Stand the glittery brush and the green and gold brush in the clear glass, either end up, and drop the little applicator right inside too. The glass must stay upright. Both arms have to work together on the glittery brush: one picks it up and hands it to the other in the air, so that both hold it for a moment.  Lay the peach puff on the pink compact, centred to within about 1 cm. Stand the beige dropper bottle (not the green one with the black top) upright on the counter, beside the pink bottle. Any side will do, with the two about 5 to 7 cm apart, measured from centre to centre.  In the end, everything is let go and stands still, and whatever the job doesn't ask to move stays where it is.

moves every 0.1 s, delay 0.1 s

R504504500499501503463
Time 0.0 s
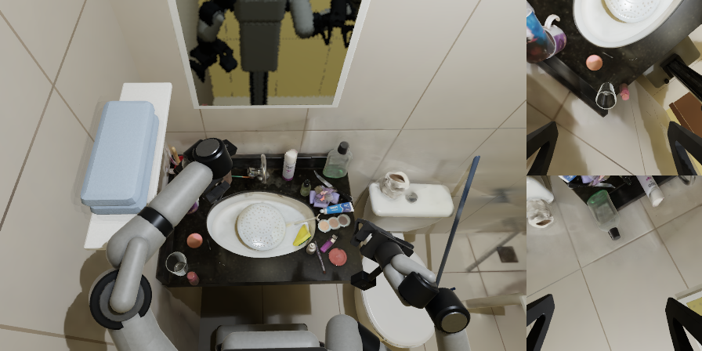C561 R572698322497561579414459529089e607727229 L467700348502600501574499433089e447642272

R508508499498502505462
R515517498495504512477 L498501500
R521524497494505517500e487523491
R522529497493506519500e485526490
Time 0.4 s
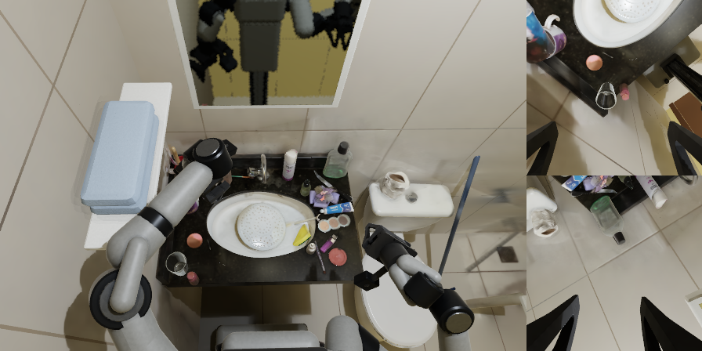C561 R576702322493564577419451533050e605729227 L467700348502600501574499433089e447642272

R519527496494506518500
R514528497494505518500
R513531498493505519500
R510528499494505520500
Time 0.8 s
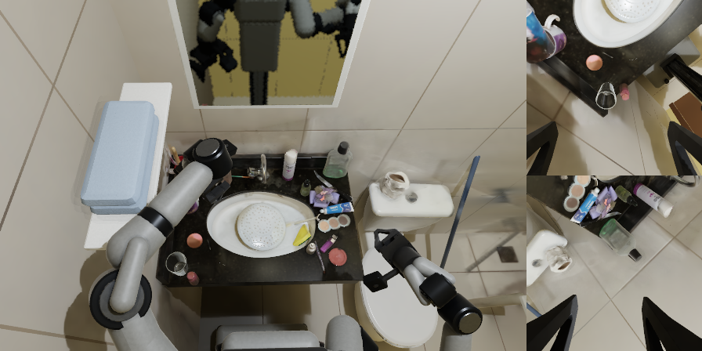C561 R583713322482568571436437544051e600737222 L467700348502600501574499433089e447642272

R507528501494505520500
R503528503494504520500e488516496
R501528504494503520500e489517500
R497525507494503519500
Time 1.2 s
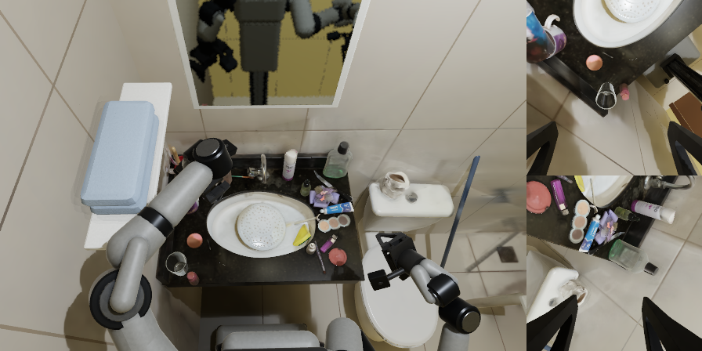C561 R585723322469567567455427552051e596741218 L467700348502600501574499433089e447642272

R494524509494502518500
R488524512494501519500
R485525514494500519500e496512508
R481522517493499518500e499514514
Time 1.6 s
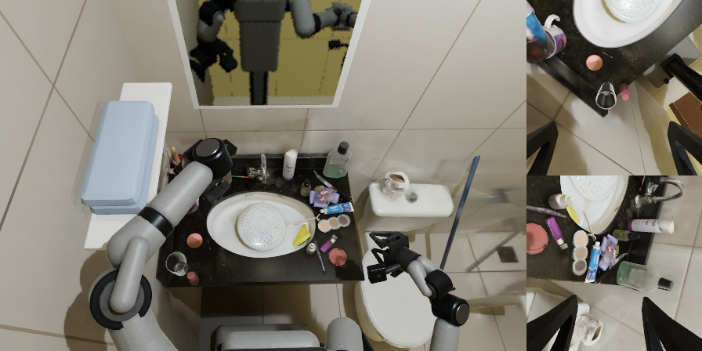C561 R581735327450562561479423561051e595744219 L467700348502600501574499433089e447642272

R479516519494498516500
R476514520494496514500
R474513521494496513500
R474510521494496510500e511500520
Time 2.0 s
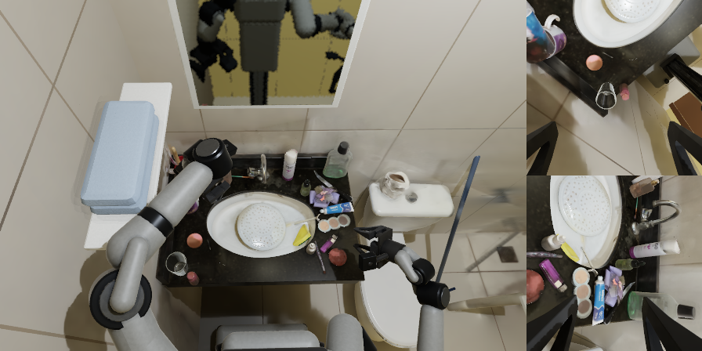C561 R573742332436555553492426567051e596747223 L467700348502600501574499433089e447642272

R473509520494495508500e511499522
R472506519495495507500
R471504518495495506500
R470505517494494504500
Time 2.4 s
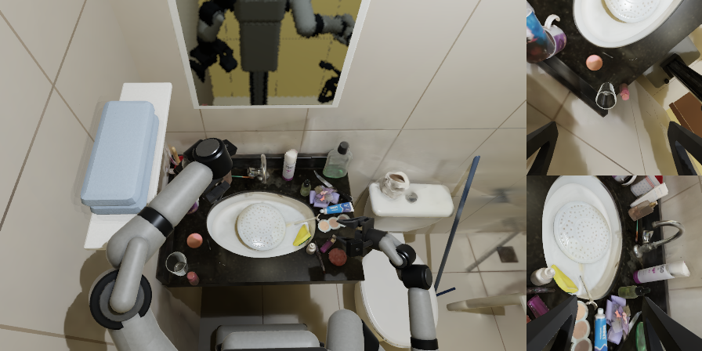C561 R560746341424549543497432574051e601746233 L467700348502600501574499433089e447642272

R469505516494493503500
R469504515495494501500
R470504514494494500500e522470532
R469504511494493499500e522464534
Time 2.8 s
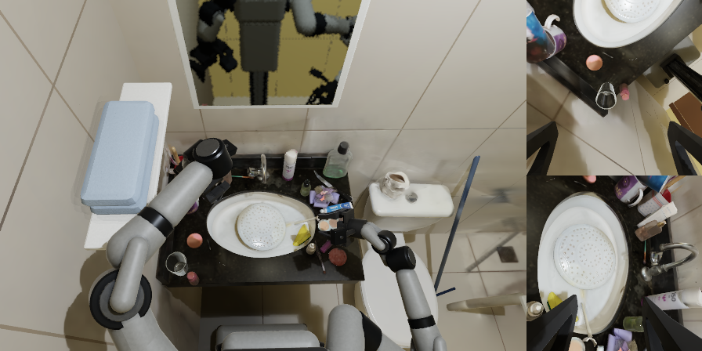C561 R547749346419549531493439579051e607739244 L467700348502600501574499433089e447642272

R470505510494493497500
R473505508495494496500
R477504508496494495500
R478504507496495493500
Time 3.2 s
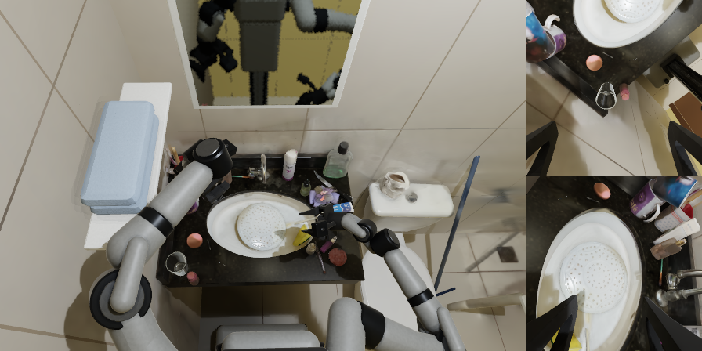C561 R534752348417553517483447583051e613728257 L467700348502600501574499433089e447642272

R477504506496495492500
R475508501495493489500
R475514499494492487500
R482516497495493484500
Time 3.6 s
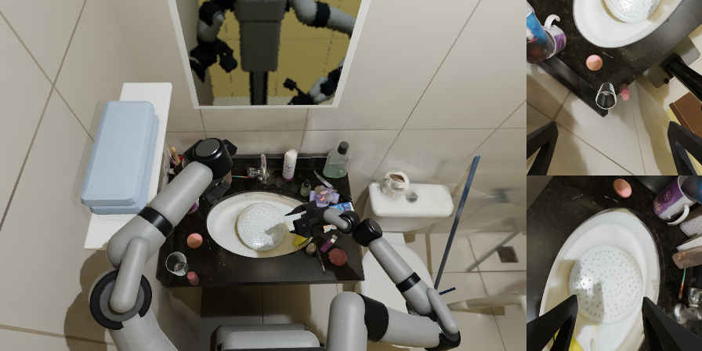C561 R524757348425565506469457585051e610726268 L467700348502600501574499433089e447642272

R488517496496494483500
R499518493496496482500
R505519492496497482500e498488512
R516520493498498480500e502482508
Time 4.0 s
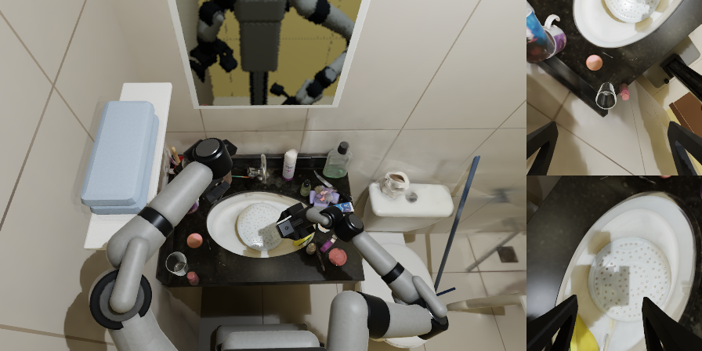C561 R520766346442582496454471584051e606727275 L467700348502600501574499433089e447642272

R523519493499499480500
R532517494499501480500
R532515491499501481500
R533511493500501483500e507474499
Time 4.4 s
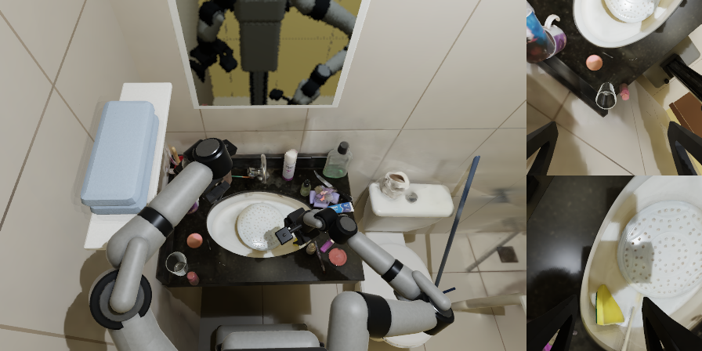C561 R530773343467594495447485584051e608720277 L467700348502600501574499433089e447642272

R528508494500501486500e506473499
R526504498501502489500
R516502502501502494500
R512503498500501495500
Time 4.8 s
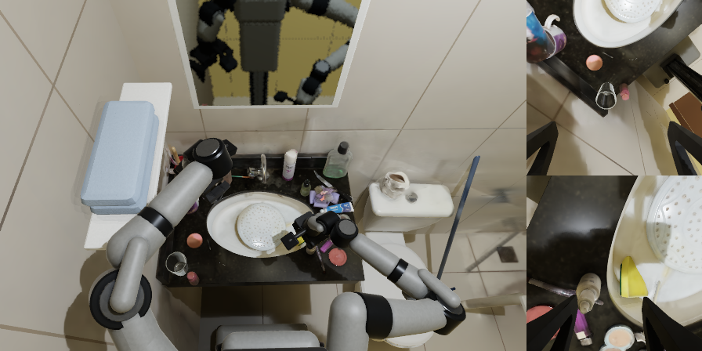C561 R539776341482598496446494584051e609713277 L467700348502600501574499433089e447642272

R512503497500501495500e501484500
R512502497500501495500e501481501
R513499502501502496500
R512499503501502496500
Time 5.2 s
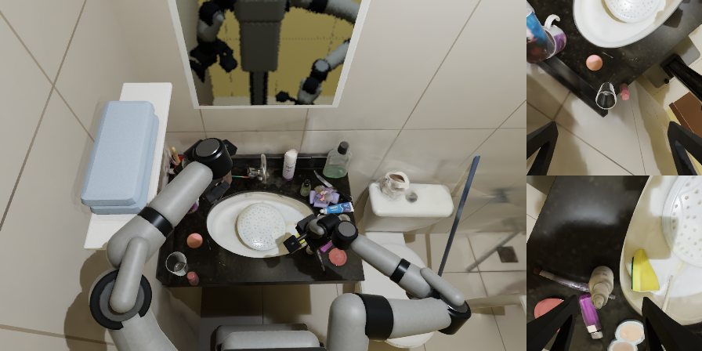C561 R543777340489599496446498584051e610708277 L467700348502600501574499433089e447642272

R510502499500502497500
R509503497500501497500e500488500
R509502498500501496500e500485500
R507499502501501497500
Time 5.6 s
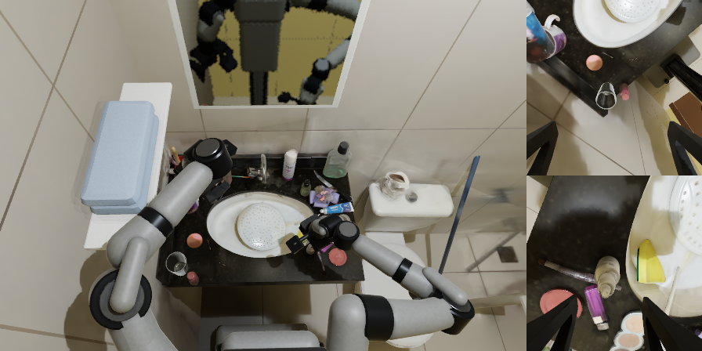C561 R546778339493600496446500584051e610705276 L467700348502600501574499433089e447642272

R504497504
R502500501
R502501500
R502502500
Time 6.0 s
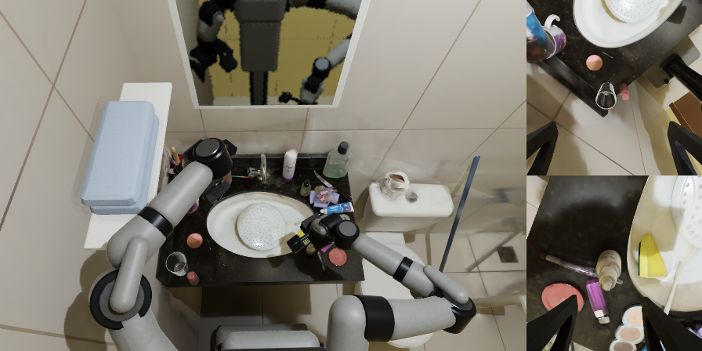C561 R547777340495600497446500584051e610703277 L467700348502600501574499433089e447642272

R501501500
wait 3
R500506500
R500511499
R501524498
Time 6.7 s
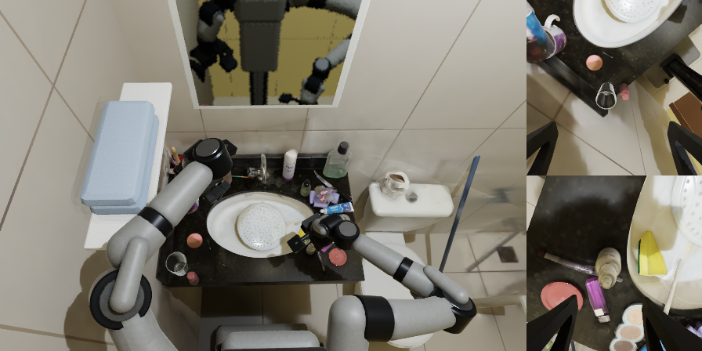C561 R548777341496600498447499585051e610703277 L467700348502600501574499433089e447642272

R499530497
R497524497
R496518497
R496515499
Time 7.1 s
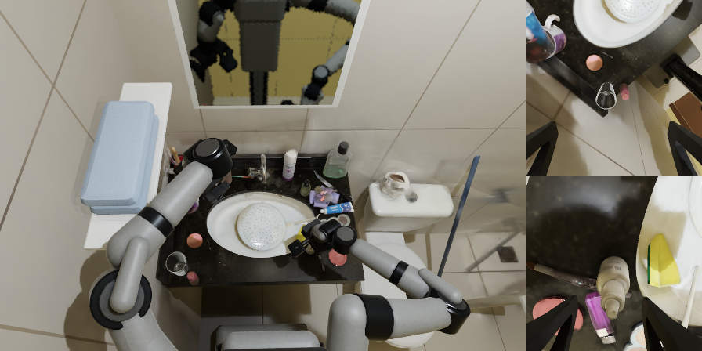C561 R549788340496600497448500586051e609708277 L467700348502600501574499433089e447642272

R497515499
R496515497
R496509499
R497507499e498501502
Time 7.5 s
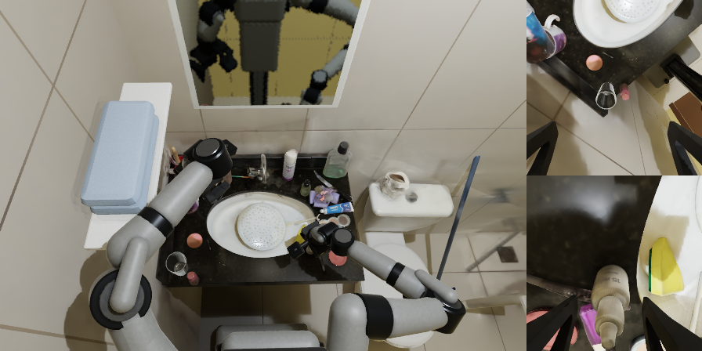C561 R549793340496600498448500586051e609711277 L467700348502600501574499433089e447642272

R497508499
R497508500
R496505502
R496506500
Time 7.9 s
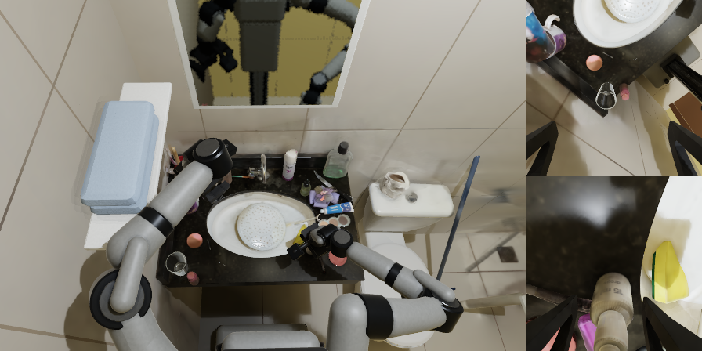C561 R549796340496600497448500586051e608712278 L467700348502600501574499433089e447642272

R497505499500499501467
R497503498499499501467
R497501499499499501480
R497500499500499501491
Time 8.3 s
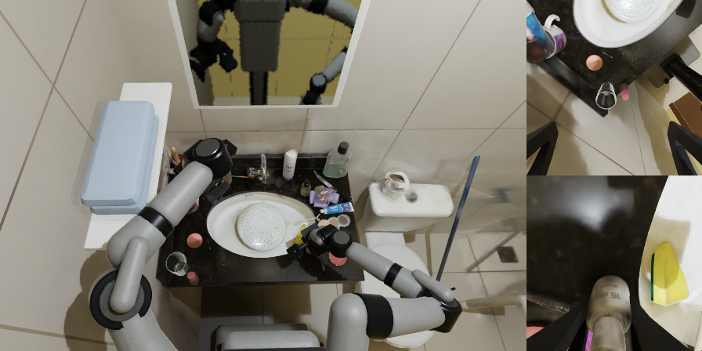C561 R549797340496600498448500586029e608713278 L467700348502600501574499433089e447642272

R498500499500499501491
R497500499500499501491
R498500500
hold
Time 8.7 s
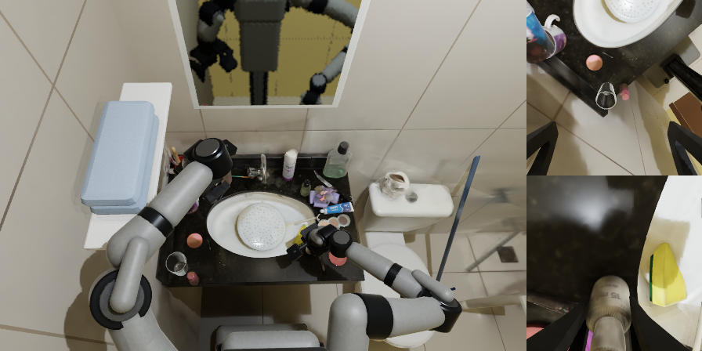C561 R549797340496600498448499585029e608713278 L467700348502600501574499433089e447642272

hold
R498497498
R497494497
R496482496
R497472494
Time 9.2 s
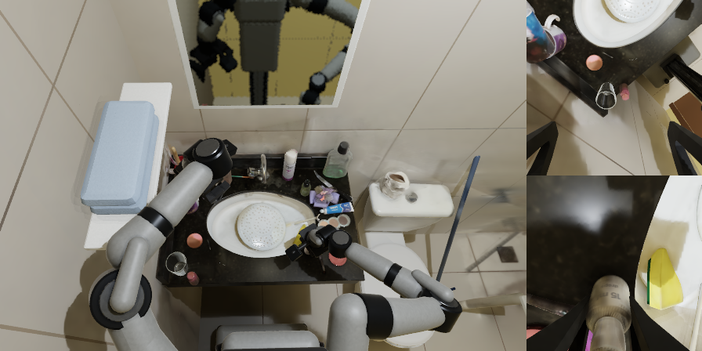C561 R547796339494600498447499585029e608713278 L467700348502600501574499433089e447642272

R486477493
R474487493
R478496493
R475498495
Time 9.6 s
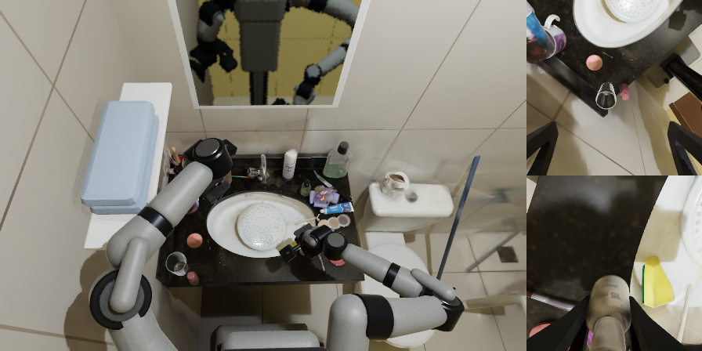C561 R540789336494600498447499585029e607711279 L467700348502600501574499433089e447642272

R474501496
R464502493
R462501493e482512520
R464500496e480508522
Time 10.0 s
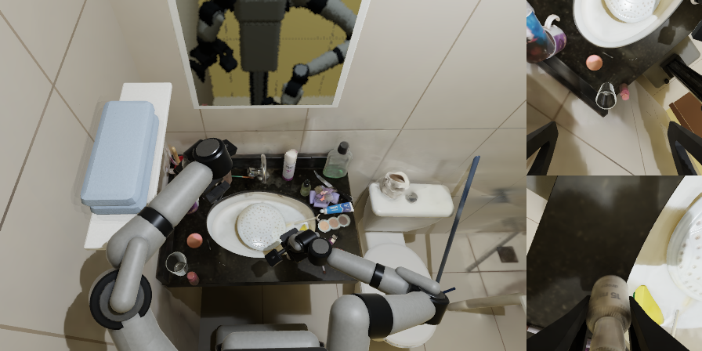C561 R529790332494600497447500585029e603717283 L467700348502600501574499433089e447642272

R465499499
R464498499501499499490
R464499494
R464499494
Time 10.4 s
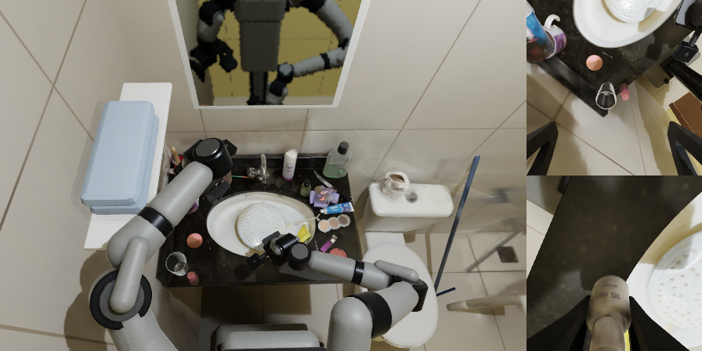C561 R515791330495600497446500584029e594722290 L467700348502600501574499433089e447642272

R464497495
R464496494e472499522
R464495494e471495523
R464493497
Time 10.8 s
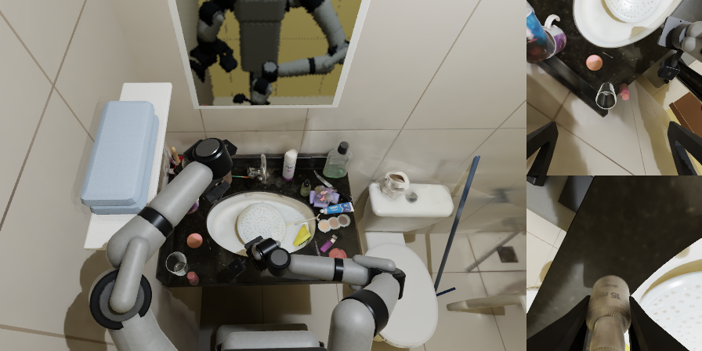C561 R503792326496600496446501584028e585725296 L467700348502600501574499433089e447642272

R462492497
R463494493
R464495492
R465496493e465492516
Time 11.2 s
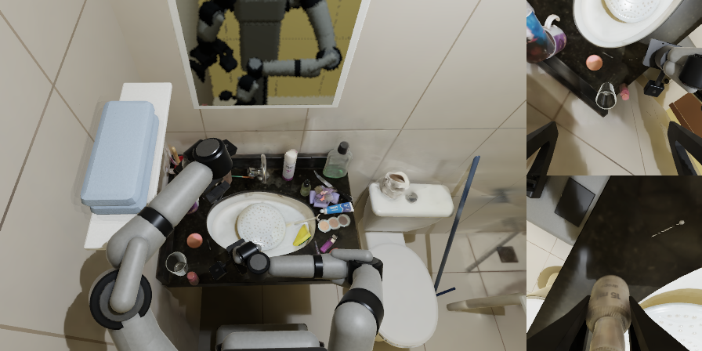C561 R488790323495600497446500584028e572726303 L467700348502600501574499433089e447642272

R464496493e463490516
R466495496
R470495497502501501490
R477498496
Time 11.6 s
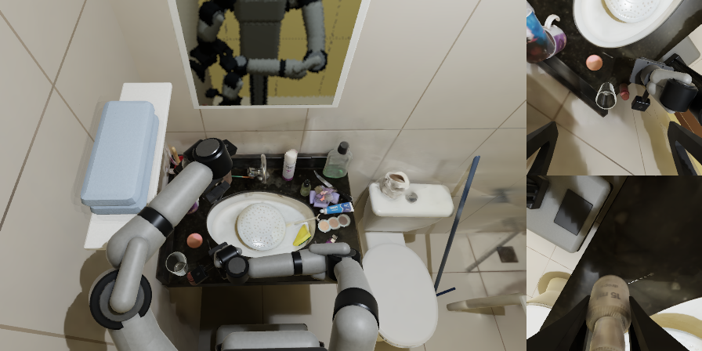C561 R473789320495600497446500584028e558725308 L467700348502600501574499433089e447642272

R488499498e486493505
R491500498e488492505
R491499499
R489499501
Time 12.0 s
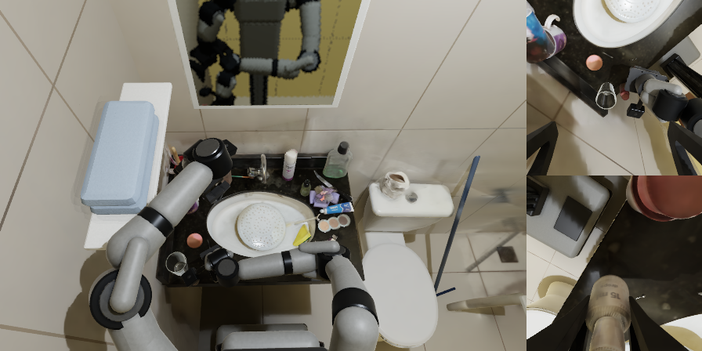C561 R467789318495600496447500585028e552724309 L467700348502600501574499433089e447642272

R491499499
R494500499
R494500499
R493500499
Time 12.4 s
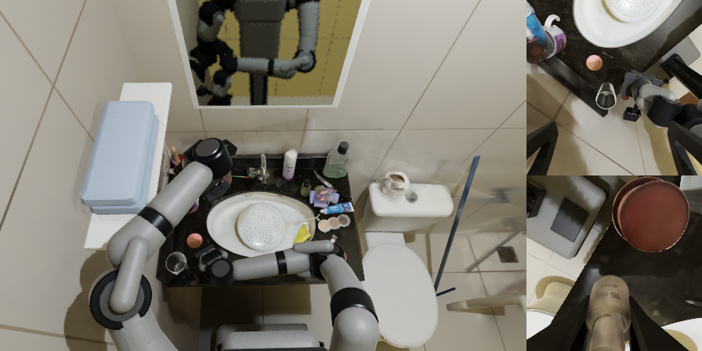C561 R464789318495600498446499584028e548724309 L467700348502600501574499433089e447642272

R493500499500502499490e490495502
R497501499e494494502
hold
R502499502
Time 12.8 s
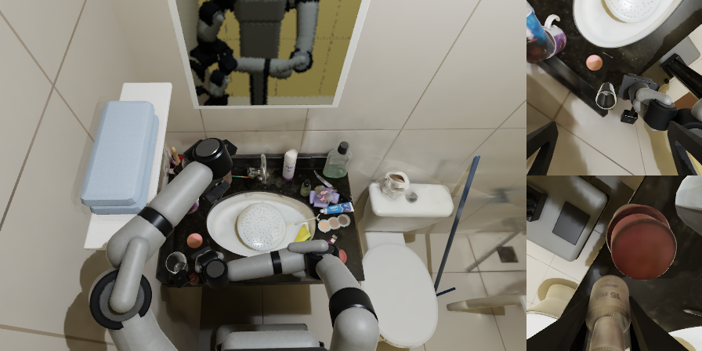C561 R461789317495600497447500585028e545723309 L467700348502600501574499433089e447642272

R502499502
R502499502
hold
hold
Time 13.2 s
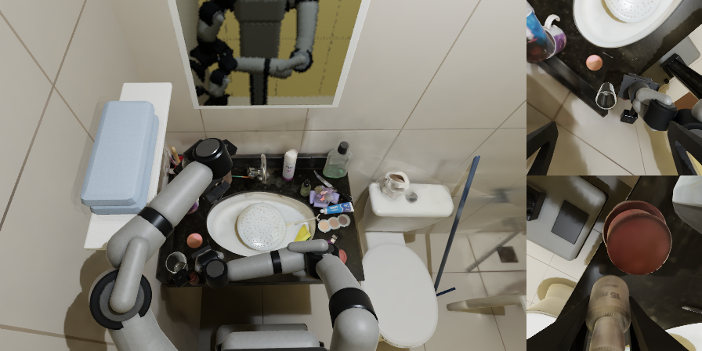C561 R461789317495600497448500585028e545723309 L467700348502600501574499433089e447642272

hold
R500504500
R501507501
R501511501
R500513500
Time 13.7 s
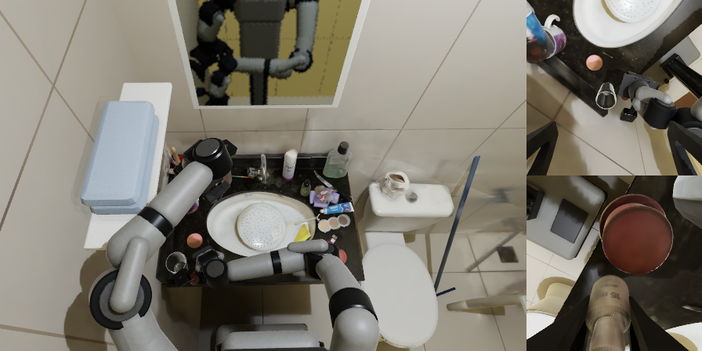C561 R462790318496600498449499586028e545723309 L467700348502600501574499433089e447642272

R500512499
R499507499
R498505500
R498507500
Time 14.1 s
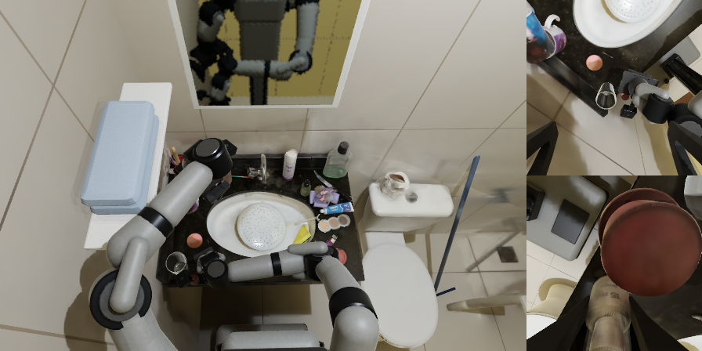C561 R462794318496600497449500586028e545725308 L467700348502600501574499433089e447642272

R498506499
R498506499
R498506500
R498505500
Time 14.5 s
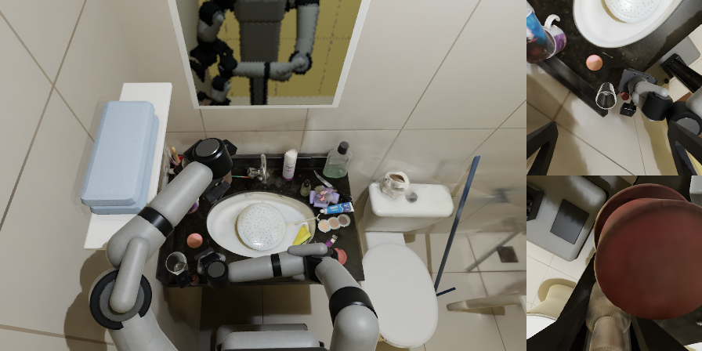C561 R462796318496600497449500586028e545727308 L467700348502600501574499433089e447642272

R498503499500499501517
R499503499500499501517
R499502499500499500512
hold
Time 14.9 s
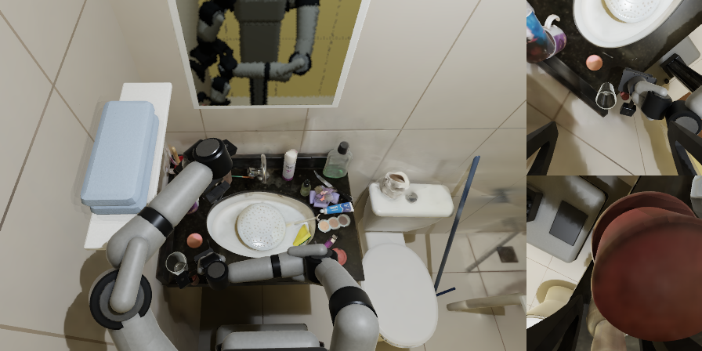C561 R462797318495600498449500586042e545727307 L467700348502600501574499433089e447642272

hold
hold
hold
hold
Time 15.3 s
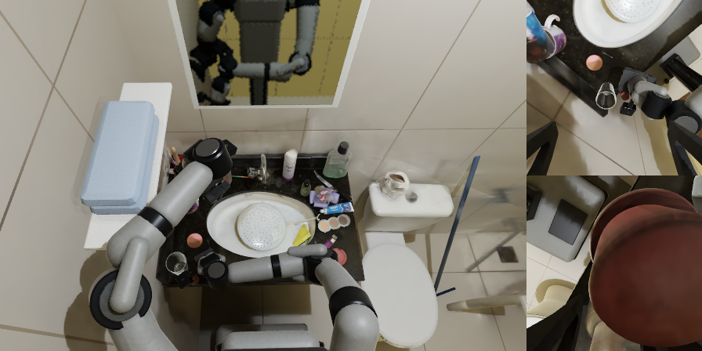C561 R462797318495600498448499586043e545727307 L467700348502600501574499433089e447642272

R500496500
R500493500
R500484500
R501476500
R502469501
R503467503
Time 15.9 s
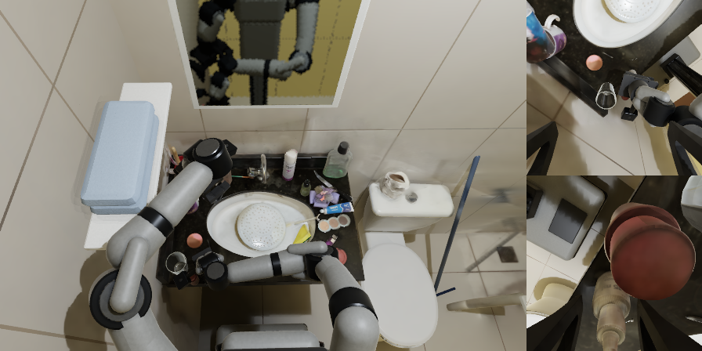C561 R461791317495600498446499584043e545724309 L467700348502600501574499433089e447642272

R505468507499496500500
R507471508499491501500
R509483511499486501500
R510494512498483500500e518482503
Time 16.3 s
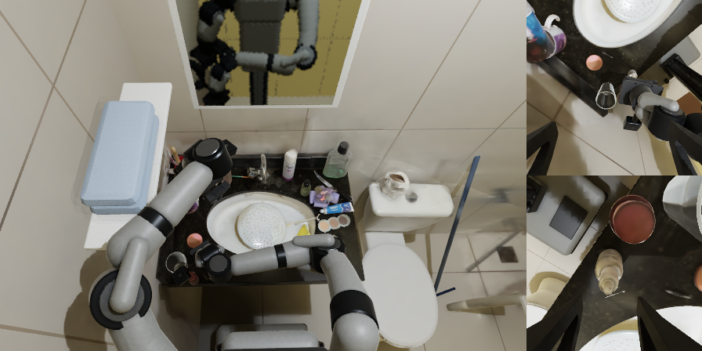C561 R462779319494600498438498579043e548716311 L467700348502600501574499433089e447642272

R509500513498482500477e515483503
R508500519500483501477
R505499519500484502488
R505502517500484501500
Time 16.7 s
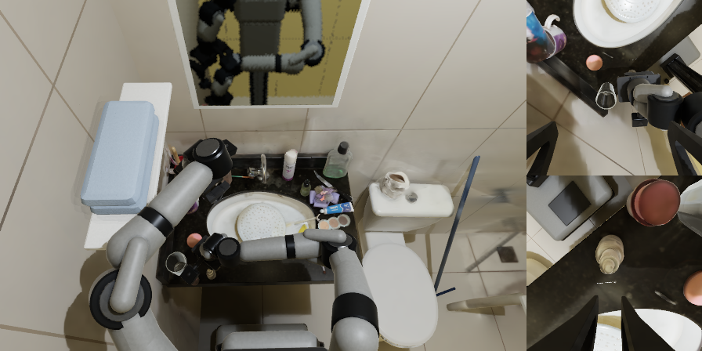C561 R464779322495600494421500561018e553712312 L467700348502600501574499433089e447642272

R503502517500483500500
R501501518500483500500
R499501518501483500500e493490503
R497501517501482500500e488490503
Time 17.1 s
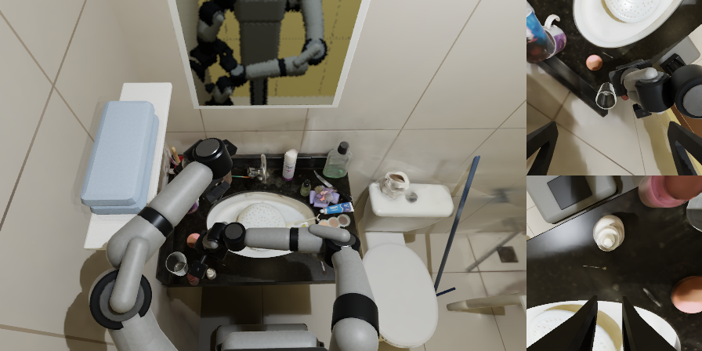C561 R466781329497600492407500537019e554710313 L467700348502600501574499433089e447642272

R492501516501481500500
R489502516501482501500
R488503516502482500500
R488504514501482500500
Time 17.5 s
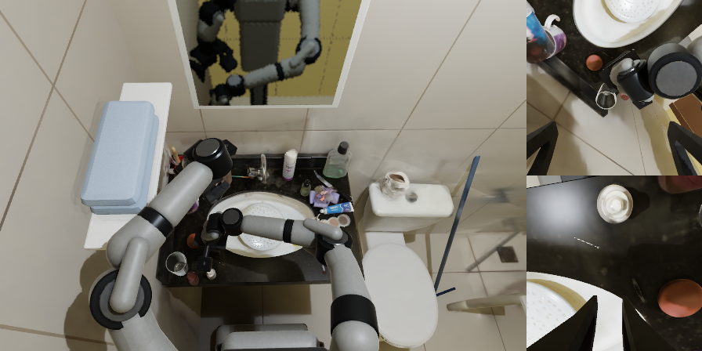C561 R464783336500600493401501510019e548708314 L467700348502600501574499433089e447642272

R491502507500490500500
R491501506500492500500
R491502507501490500500e480495500
R491502509501490500500e479495499
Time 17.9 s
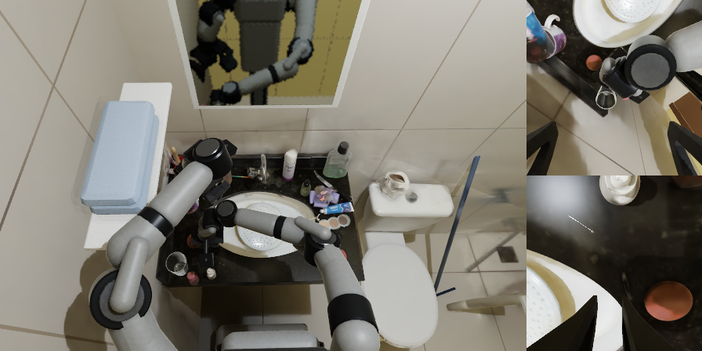C561 R462785339502600494400502494019e542709314 L467700348502600501574499433089e447642272

R492499506501494501500
R492499503500494501500
R493500504500494501500
R493502505500494501500
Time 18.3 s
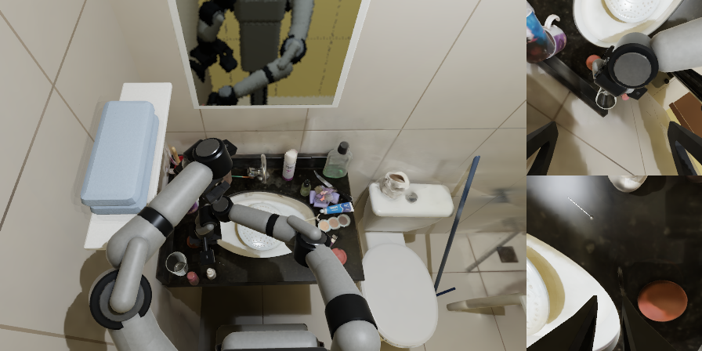C561 R460786342504600495402503483019e536707313 L467700348502600501574499433089e447642272

R492502504500493501500
R492500504500494501500
R492499501500497502500
R494498499
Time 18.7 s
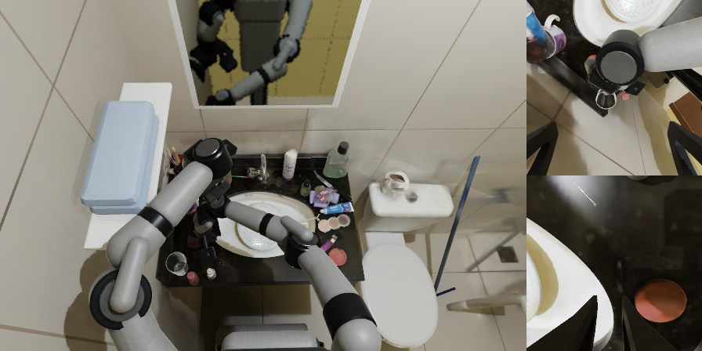C561 R459787344506600496404505473019e530707312 L467700348502600501574499433089e447642272

R497499499
R498498500
R498499500
R497498500
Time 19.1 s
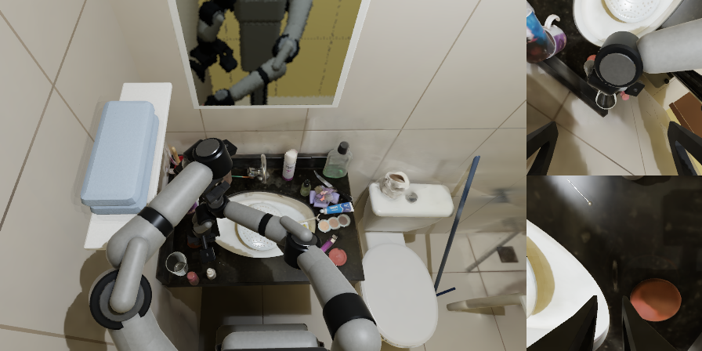C561 R458787344505600496404504473019e529707312 L467700348502600501574499433089e447642272

R498499500
hold
hold
hold
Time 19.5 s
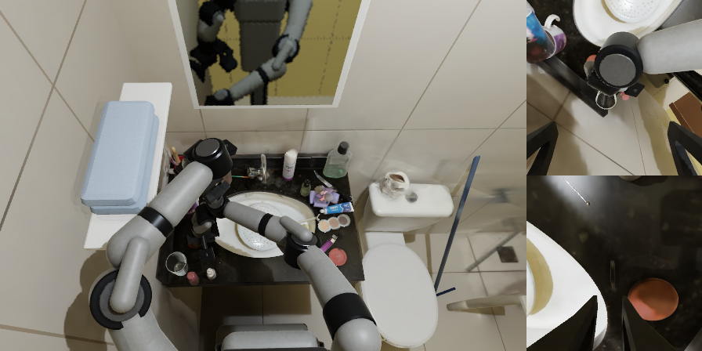C561 R457787343504600496404503473019e529707312 L467700348502600501574499433089e447642272

hold
R500505500
R500510500500499500500
R501517500
R500519499499498499500
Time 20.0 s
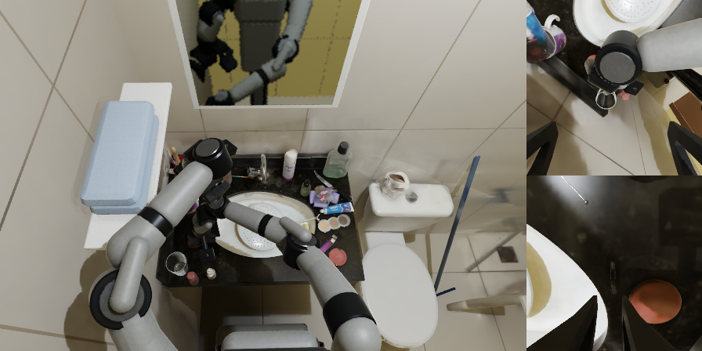C561 R458790344504600497404503473019e529709312 L467700348502600501574499433089e447642272

R498516498
R498512498500498500500
R498509497
R500509498
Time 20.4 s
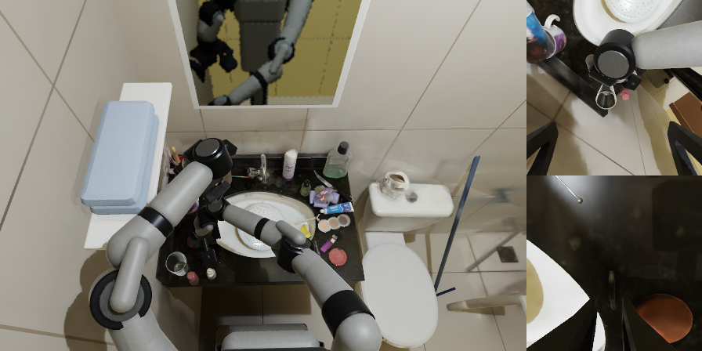C561 R458795344504600496404503472019e525711311 L467700348502600501574499433089e447642272

R502509498
R501506499
R500505499
R500506499
